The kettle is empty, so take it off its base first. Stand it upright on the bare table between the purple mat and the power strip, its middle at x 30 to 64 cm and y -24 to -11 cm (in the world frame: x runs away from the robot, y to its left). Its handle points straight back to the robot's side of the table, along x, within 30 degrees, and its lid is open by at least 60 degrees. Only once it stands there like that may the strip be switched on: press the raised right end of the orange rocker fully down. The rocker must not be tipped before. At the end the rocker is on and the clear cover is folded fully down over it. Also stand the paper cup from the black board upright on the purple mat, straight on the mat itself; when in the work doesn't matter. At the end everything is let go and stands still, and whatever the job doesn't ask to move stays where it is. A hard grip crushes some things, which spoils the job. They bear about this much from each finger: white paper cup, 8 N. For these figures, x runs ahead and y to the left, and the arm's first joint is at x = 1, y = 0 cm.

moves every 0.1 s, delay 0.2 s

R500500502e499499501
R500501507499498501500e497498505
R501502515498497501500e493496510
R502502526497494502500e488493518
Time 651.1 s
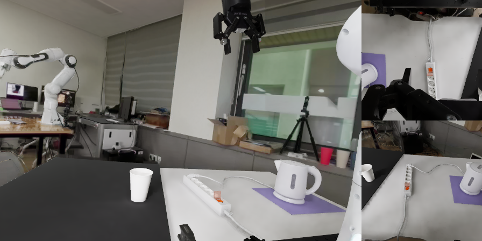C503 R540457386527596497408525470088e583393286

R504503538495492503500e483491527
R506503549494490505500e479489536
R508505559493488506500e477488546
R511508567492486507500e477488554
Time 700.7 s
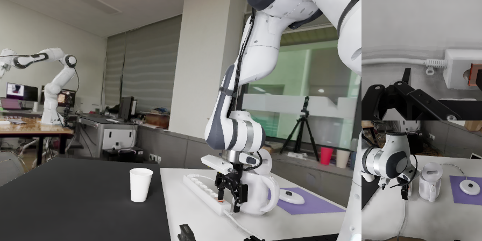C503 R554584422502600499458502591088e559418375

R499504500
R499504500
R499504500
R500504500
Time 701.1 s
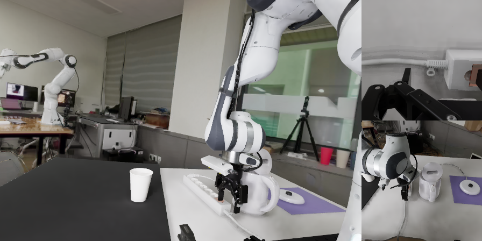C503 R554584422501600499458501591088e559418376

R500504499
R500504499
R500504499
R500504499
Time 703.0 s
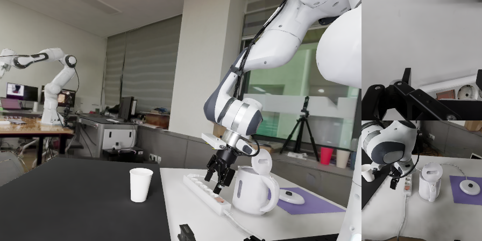C503 R534567425465594501478491597088e583412373

R451496504496511524500
R451500507497512524500
R449504508497512524500
R447507509497512524500
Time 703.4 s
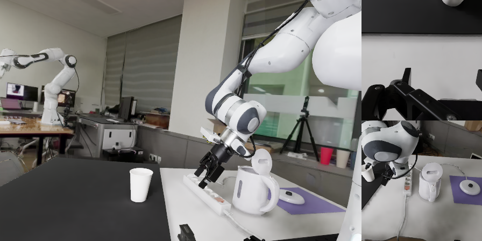C503 R519563424443582503492491599088e599421377

R446509509496513524500
R448510508496512523500
R458510506497510519500
R463509505497509517500
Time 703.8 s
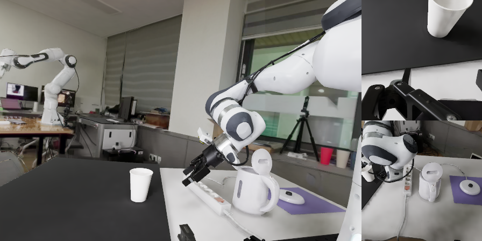C503 R506563426428569509505493600088e616442382

R468508504498507514500
R471506503499506512500
R474506502499505510500
R478505500499504509500
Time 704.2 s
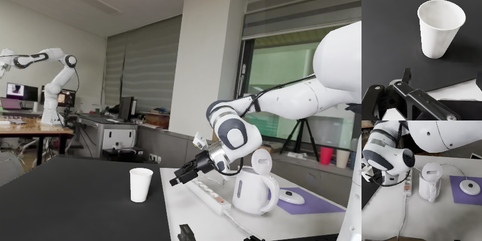C503 R497565427420558514514496599088e625464383

R481505499499503507500
R483505498499502506500
R484505498500501505500
R484505497500501505500
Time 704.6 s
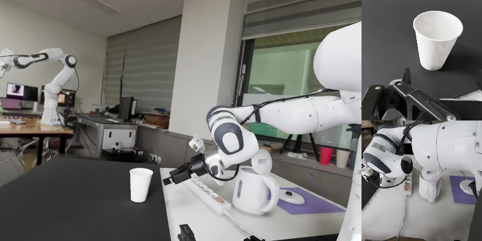C503 R492565428416551517519499598088e627477381

R485505496500501504500
R489505495500501503500
R491505495
R494505495e498505500
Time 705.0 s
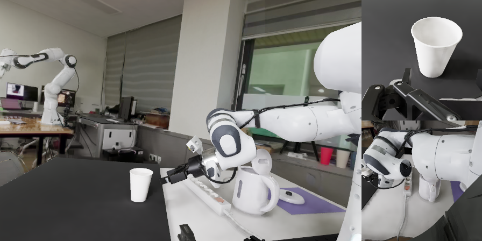C503 R489565429414548519521500598088e628484380

R495504495e497500502
R496505492
R496506487497498499500
R496505487497498499500
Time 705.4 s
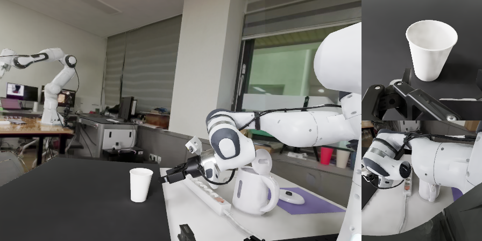C503 R489565431414546521523498597088e628487379

R497504491498498499500
R498502495
R499501498
hold
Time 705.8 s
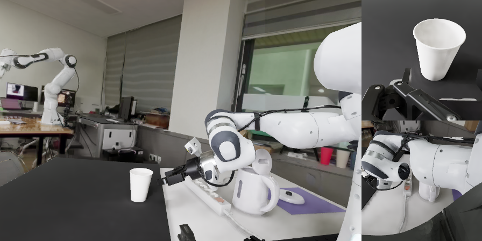C503 R488566428413546519522500598088e628487379

hold
hold
hold
hold
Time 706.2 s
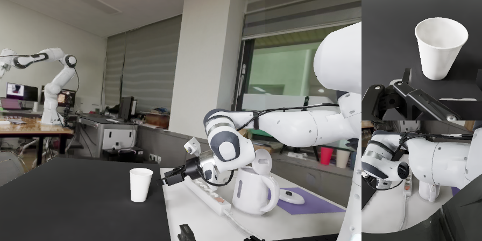C503 R488566428414548519521500598088e627486380

hold
hold
hold
hold
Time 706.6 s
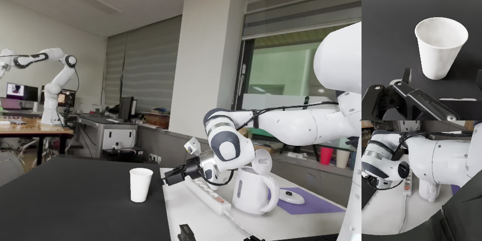C503 R488566428414548518521500598088e627485381

hold
R490506505
R480511509
R473516512
R468519513
R468519512
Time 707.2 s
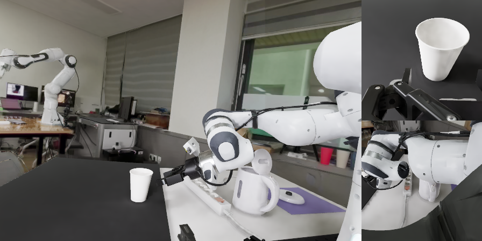C503 R485567428414548517520500598088e625486382

R471517512
R480513510
R484512509
R486512508
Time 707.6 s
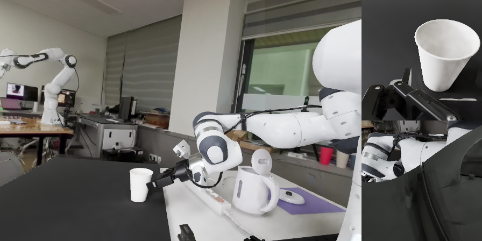C503 R478570430414548516519500598088e618488385

R487512507
R489511505
R489510505
R490510505
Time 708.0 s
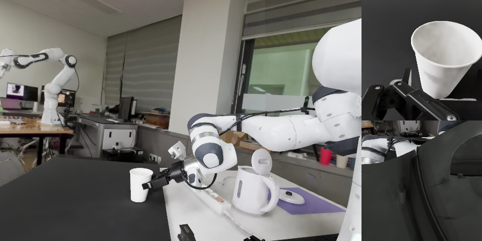C503 R474572431414547517519500598088e615490387

R490510506
R489510505
R489510505
R492508505
